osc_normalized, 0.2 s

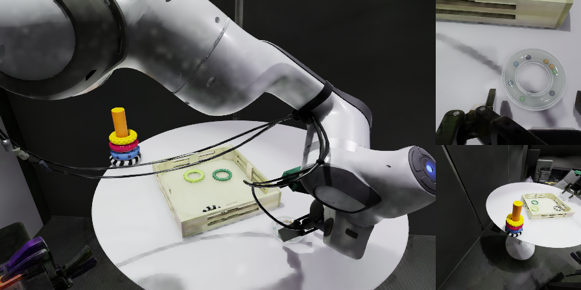R 653 -245 35, 14 57 -81, 97 -25 -1, 88. Camera 183 -484 522, 60 64 -47, 73 -68 0

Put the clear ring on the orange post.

[0.002, 0.003, 0.002, 0.000, 0.000, 0.000, -1.00]
